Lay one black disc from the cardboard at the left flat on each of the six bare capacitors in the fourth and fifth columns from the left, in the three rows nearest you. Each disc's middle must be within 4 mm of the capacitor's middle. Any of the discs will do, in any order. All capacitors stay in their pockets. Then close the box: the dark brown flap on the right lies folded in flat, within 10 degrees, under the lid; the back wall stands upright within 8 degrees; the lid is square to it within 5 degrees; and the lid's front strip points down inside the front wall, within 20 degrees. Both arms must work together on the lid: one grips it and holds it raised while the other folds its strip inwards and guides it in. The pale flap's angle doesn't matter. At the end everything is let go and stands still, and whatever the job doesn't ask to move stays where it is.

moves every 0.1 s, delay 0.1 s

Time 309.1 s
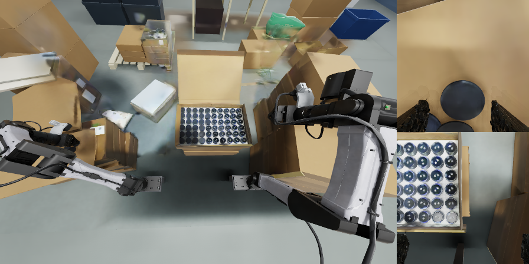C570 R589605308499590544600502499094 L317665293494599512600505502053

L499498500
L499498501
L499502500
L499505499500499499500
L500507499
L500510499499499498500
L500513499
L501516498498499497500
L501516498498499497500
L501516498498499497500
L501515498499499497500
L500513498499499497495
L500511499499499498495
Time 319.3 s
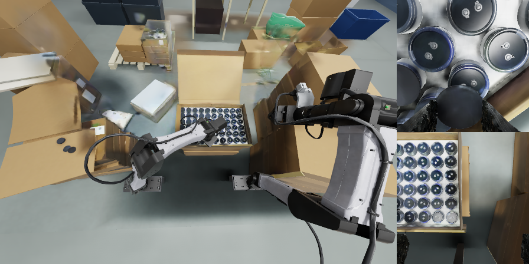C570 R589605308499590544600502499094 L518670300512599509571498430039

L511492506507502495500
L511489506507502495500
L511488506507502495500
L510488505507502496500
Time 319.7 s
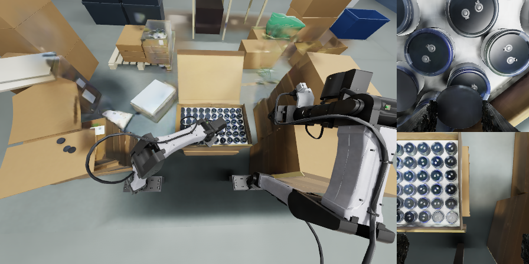C570 R589605308499590544600502499094 L518671300512599510571498430039

L510488505507502496500
L508487504506501496500
L506488504505501497500
L503488503503500497500
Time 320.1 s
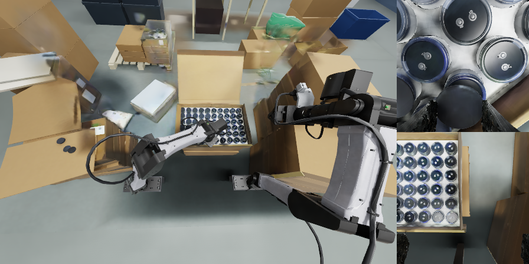C570 R589605308499590544600502499094 L520672300514598512571499429039

L503487503503500497500
L502488502
L501490501
L501494500
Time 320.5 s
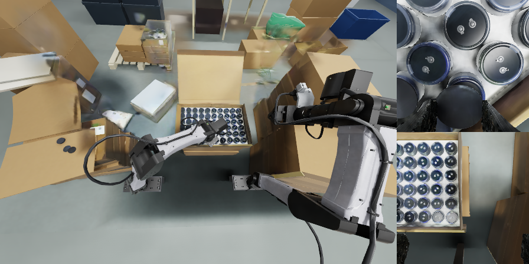C570 R589605308499590544600502499094 L521670301515598515571500429039

hold
L500502499
L500502499
L500502499
L499502499
L500502499
L499502499
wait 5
L501503499499501501500
L503506498
L503506498
L503509498498501502500
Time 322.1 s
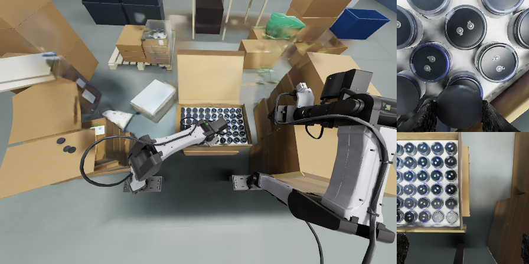C570 R589605308499590544600502499094 L521668301516597516571500429039

L502512499498501503500
L502513500498500503500
L502513500498500503500
L502511500
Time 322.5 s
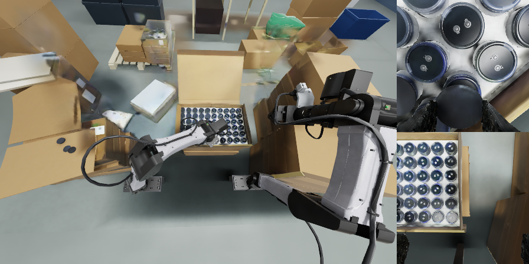C570 R589605308499590544600502499094 L521669300516598515570500429039

L502508501
L502507501
L502507501
L502507501
L502506501
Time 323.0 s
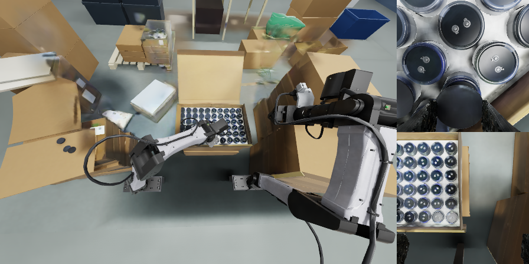C570 R589605308499590544600502499094 L521670300515598515570500429039

L501504500
hold
hold
hold
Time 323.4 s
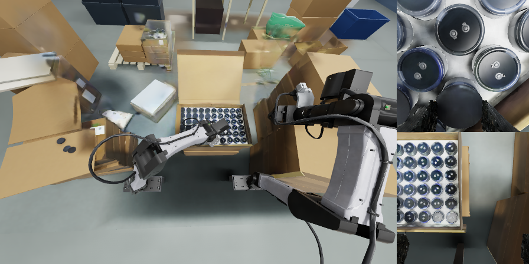C570 R589605308499590544600502499094 L522672301515598514570500429039

hold
hold
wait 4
L500500500500500500514
L500500500500500500506
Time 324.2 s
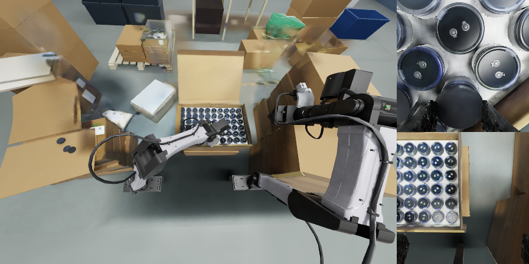C570 R589605308499590544600502499094 L522672301514598514570500429041

hold
hold
hold
hold
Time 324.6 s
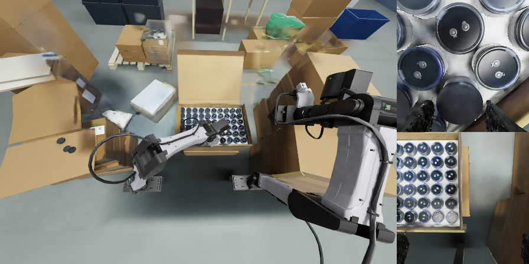C570 R589605308499590544600502499094 L522672301514598514570500429045

hold
L501494500501500498500
L501488501501500497500
L499478501
L497467500501500498500
L481455499500496499500
L465447499500492499500
L452453497501488499500
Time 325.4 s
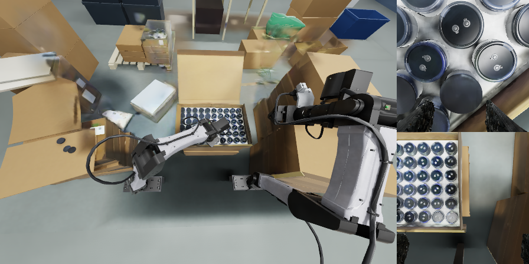C570 R589605308499590544600502499094 L520667300513598513570501429045

L444466498501485499500
L442483498500484501500
L445492499500484502500
L447493499501485501500
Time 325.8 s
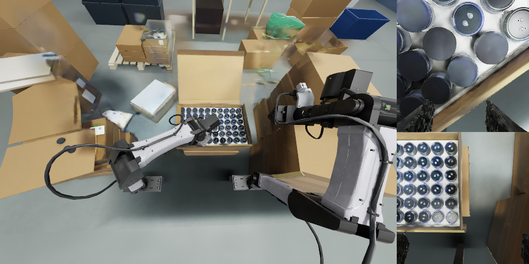C570 R589605308499590544600502499094 L506658298511598514578500437045

L449491500502485500500
L450488502503485498500
L451488503504484498500
L452490502504485498500
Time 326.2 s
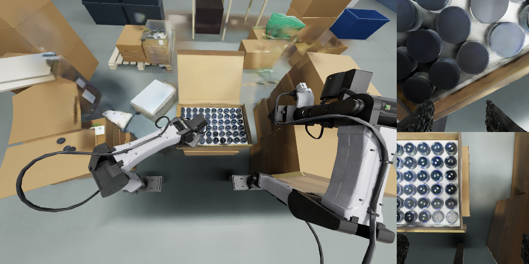C570 R589605308499590544600502499094 L491658296506599513585502448045

L453492502504485498500
L452493501504485499500
L452493501504485499500
L452493501504485499500
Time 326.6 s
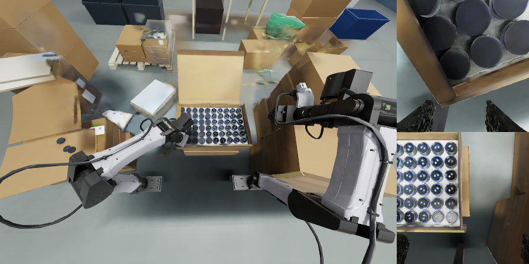C570 R589605308499590544600502499094 L476657295504599514592502460045

L452494500504485499500
L451495499503486500500
L450496497503486500500
L449496496502486501500
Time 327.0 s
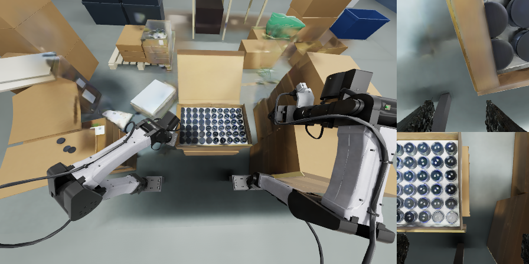C570 R589605308499590544600502499094 L463655296502599516597502474045

L449497494502487501500
L449498493501488502500
L449499491501489502500
L450499490500490502500
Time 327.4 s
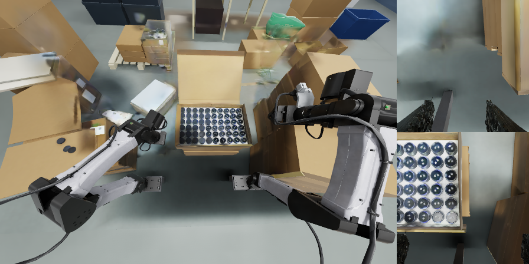C570 R589605308499590544600502499094 L448654296500598518599502490045

L450499489500490502500
L451499489500490502500
L453500488500491502500
L454500487500491502504
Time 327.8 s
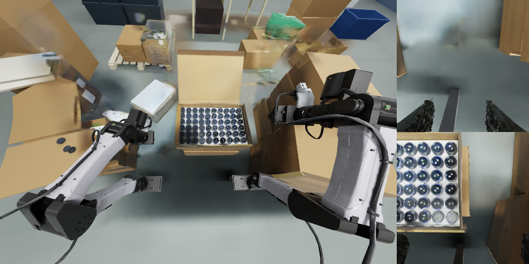C570 R589605308499590544600502499094 L433654295496598517600504504045

L454500487500491502500
L455501487500491501500
L456501488500492501500
L456501488499492501500
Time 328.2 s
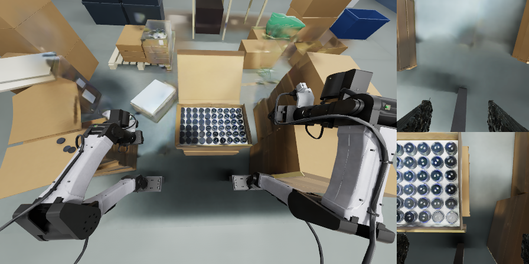C570 R589605308499590544600502499094 L418653294492598516598505518048

L458500489500492501500
L458500491500492501500
L458500493501492500500
L458498496501492500500
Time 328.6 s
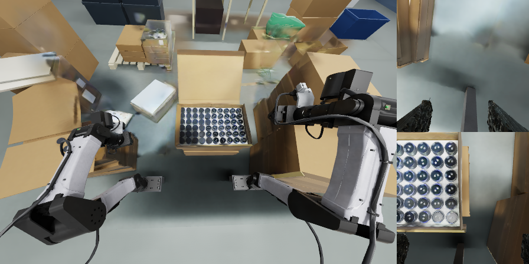C570 R589605308499590544600502499094 L403654290488599513595507531048

L457496500503492501500
L457494502504492501500
L457495502504492502500
L456495502504491502500
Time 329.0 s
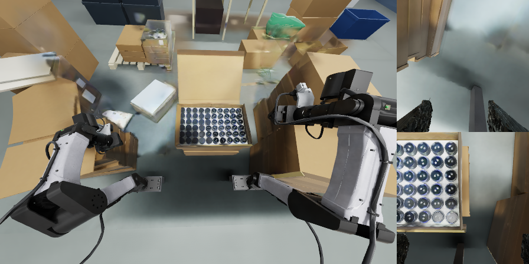C570 R589605308499590544600502499094 L390654288487599508590508542048

L454495503505491502500
L454495503505491503500
L453495503505490503500
L453495503505490503500
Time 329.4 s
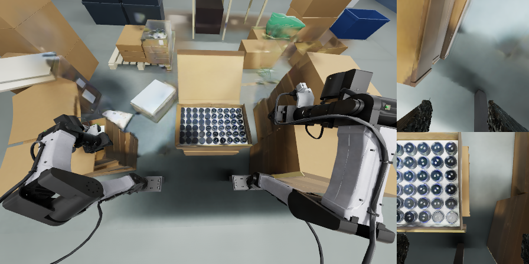C570 R589605308499590544600502499094 L376654287486599506584509553048

L452495502505490503500
L452495501504489503500
L452495500504489504500
L452495500504489504500
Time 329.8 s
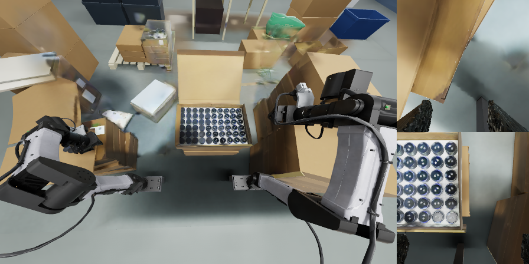C570 R589605308499590544600502499094 L362654286485599505577509563048

L452495498503488504500
L450495497503488504500
L452495496502487503500
L453496494502486503505
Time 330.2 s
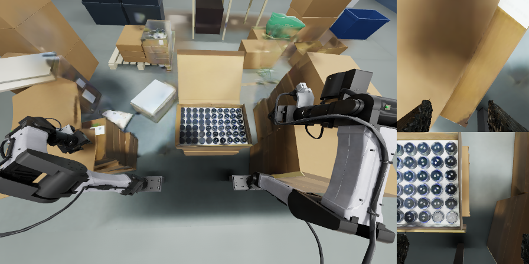C570 R589605308499590544600502499094 L347653287482598505570509571048

L453496493501486502505
L457497490500486501500
L458502488500486501500
L463507487500487501500
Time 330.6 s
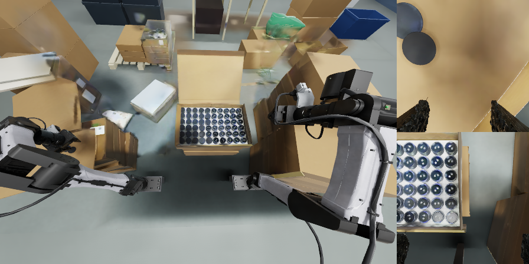C570 R589605308499590544600502499094 L331653288479598505561510579053

L468509487499488501500
L473508489499490501500
L479508490500492501500
L484508491500493501500
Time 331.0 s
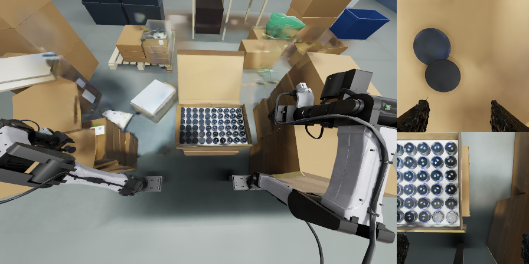C570 R589605308499590544600502499094 L322656287478597503554510584053

L487509491500494502500
L487508492500495502500
L487506493501496503500
L486507493501496503500
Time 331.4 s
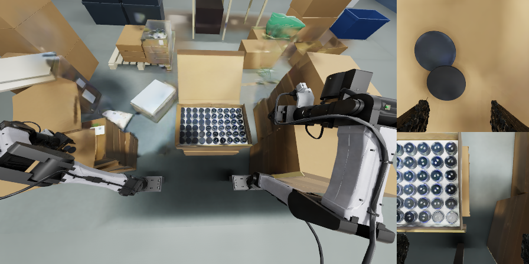C570 R589605308499590544600502499094 L320659286480598501552510585053

L485507494501496504500
L486508494501497504500
L487507495501497504500
L489505494501497504500
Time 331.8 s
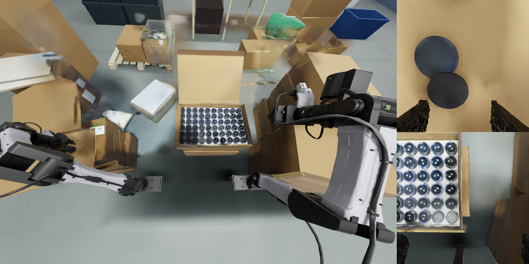C570 R589605308499590544600502499094 L319661286479598501551510585053

L491505493501497503500
L493505492500497502500
L494506491500497501500
L495506491500497501500
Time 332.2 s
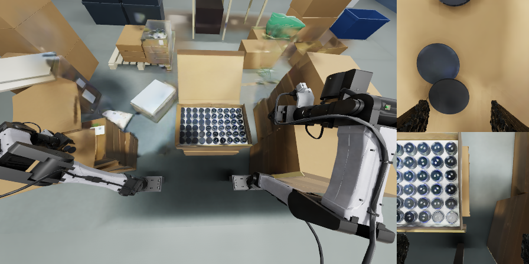C570 R589605308499590544600502499094 L317661286477597502551510585053

L496505492
L497503496
L498500500
hold
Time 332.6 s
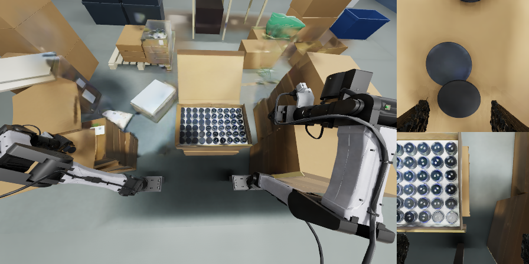C570 R589605308499590544600502499094 L316663284477597501549511587053

hold
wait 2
L501504500
L502508499499500498500
L502511499
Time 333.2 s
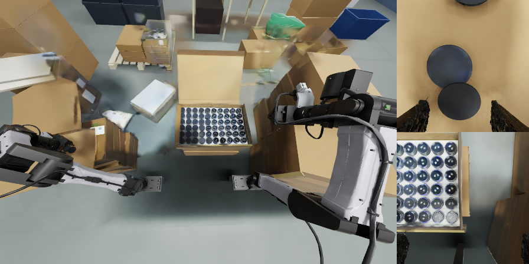C570 R589605308499590544600502499094 L316663284476597501549511587053

L501508499
L501508499499500498500
L500508499
L500510498499500497500
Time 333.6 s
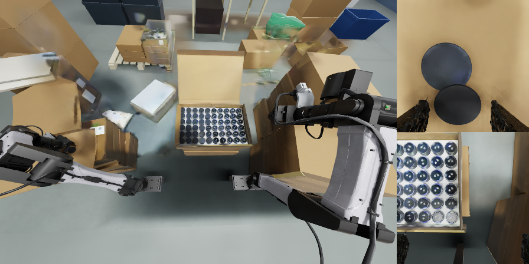C570 R589605308499590544600502499094 L317665284478598501549510587053

L500510498
L500507498
L500507498
L500507498499500498495
L500507498499500498495
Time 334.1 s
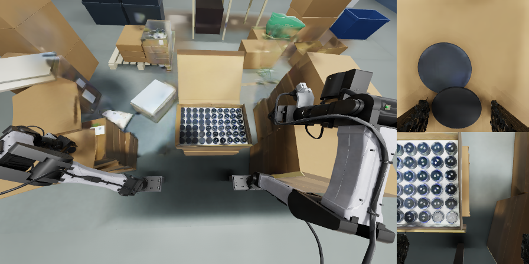C570 R589605308499590544600502499094 L317666284479598500549510587052

L500507498499500498495
L500507497498500498495
L500507497498500498495
L500507497498500498495
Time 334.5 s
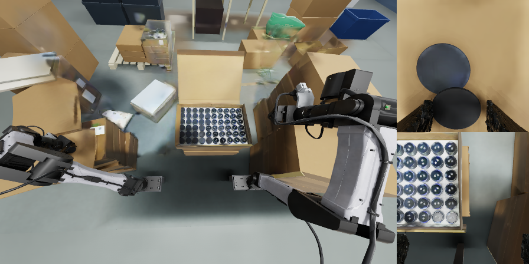C570 R589605308499590544600502499094 L317666284479598501549510587045

L501507497498500498495
L501507497498500498495
L501507497498500498495
L501507497498500498495
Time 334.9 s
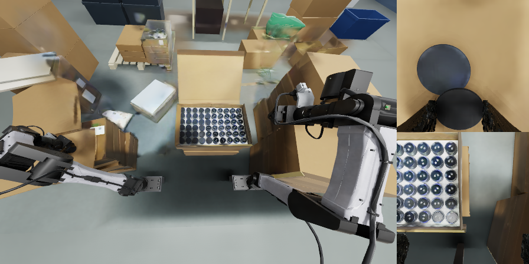C570 R589605308499590544600502499094 L316666284479598501549510587039

L501507497498500498495
L501507497498500498495
L501507497498500498508
L501507497
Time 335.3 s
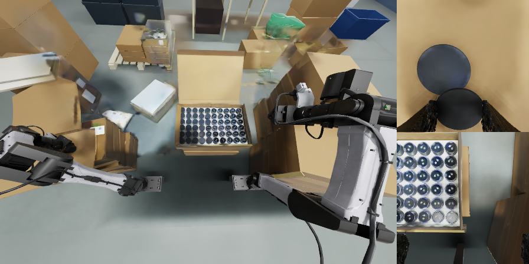C570 R589605308499590544600502499094 L316666284479598501549510587039

L501507497
L501507497
L501507497
L501507497
L501507497
L501507497
L501500497499500499506
L502493498500500501500
L502482498499500500500
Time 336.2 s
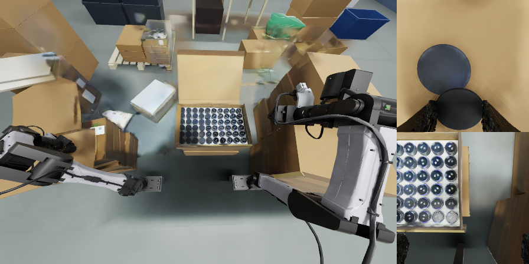C570 R589605308499590544600502499094 L316666284479598501549510587039

L503472498
L517459500499504499500
L533452502499508498500
L548459503499512497500
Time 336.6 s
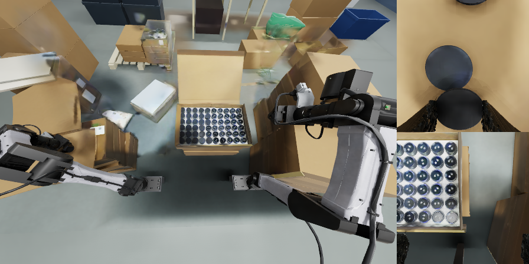C570 R589605308499590544600502499094 L317663284479598500549510587039

L556463506500515499500
L557472509501516499500
L554480510501516500500
L549484511502516501500
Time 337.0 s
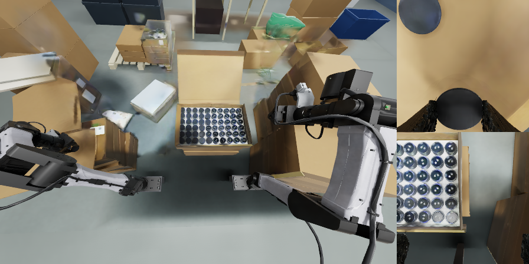C570 R589605308499590544600502499094 L332657284483598499558511581039

L547484512503516502500
L544482514505516503500
L543482515506516503500
L543483514506515502500
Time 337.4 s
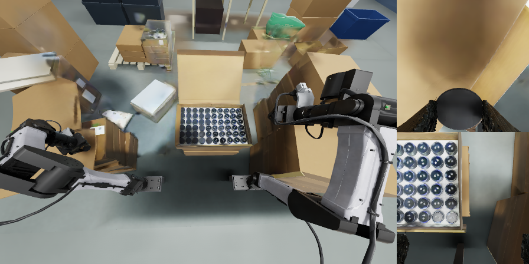C570 R589605308499590544600502499094 L347657285485599499568511572039

L545484515506515502500
L547485514506515501500
L547486514506515501500
L547487513506515501500
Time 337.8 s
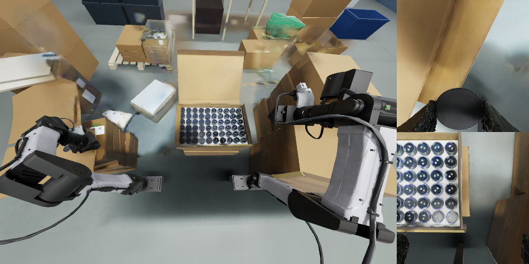C570 R589605308499590544600502499094 L361657287486599502577510563039

L547488513506515501500
L547488512505515500500
L548489512505514500500
L549489511505514499500
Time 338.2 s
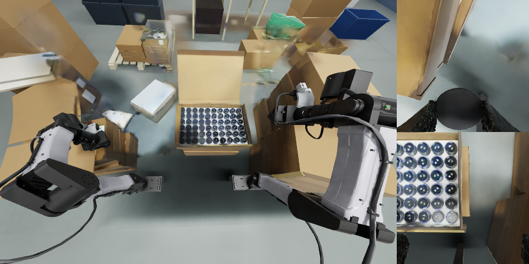C570 R589605308499590544600502499094 L375656290486599505586510551039

L549491509505513499500
L549490508505512498500
L550491507505511498500
L549492506504511498500
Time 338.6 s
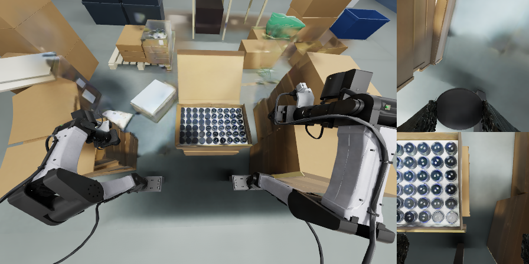C570 R589605308499590544600502499094 L388656293487599508592509537039

L550492505504511497500
L550493504504511497500
L550493502503510497500
L550493501503510497500
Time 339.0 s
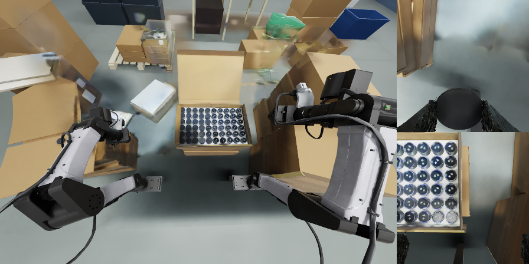C570 R589605308499590544600502499094 L403656296488599512597508525039

L549493501502510497500
L548493499502510497500
L548494499501510497500
L547494498501509497500
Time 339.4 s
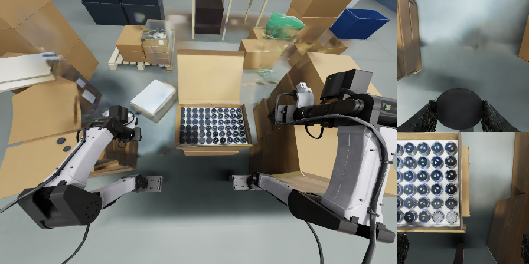C570 R589605308499590544600502499094 L418656299491599514599507511039

L545494498501509497500
L545495500501509497500
L546495502501510497500
L546494504501510497500
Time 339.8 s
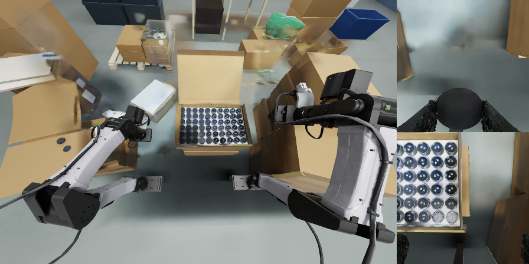C570 R589605308499590544600502499094 L432657299494599515600506499039

L547491508502510497500
L548489510503510497500
L548489510503510497500
L548490509503510496500
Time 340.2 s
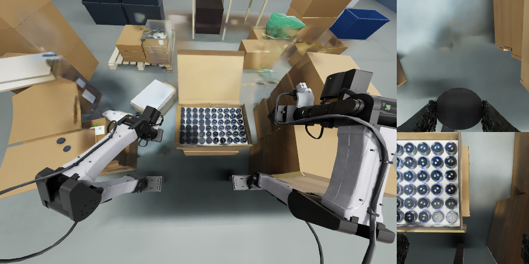C570 R589605308499590544600502499094 L446658300496599513599505486039

L547490509503510496500
L547490509503510496500
L549490509503511496500
L551490508503512496500
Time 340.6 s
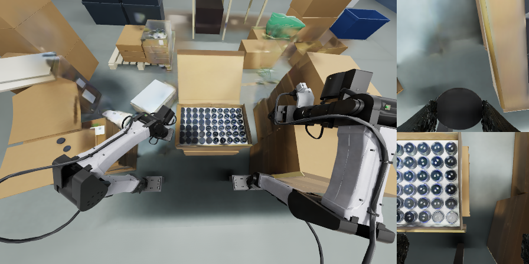C570 R589605308499590544600502499094 L459658302498599513597505475039

L550490508503512496500
L551490507503512495500
L550490507503512495500
L550490507502512495500
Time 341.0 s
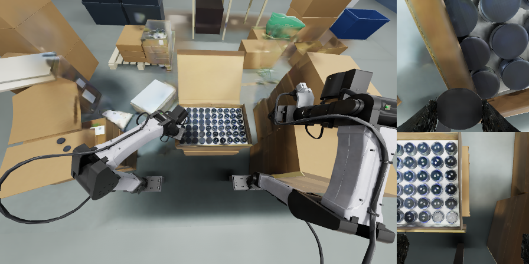C570 R589605308499590544600502499094 L473658305501599515593505463039

L551490506502513496500
L552490505501513496500
L550490503501514496500
L549490502500515496500
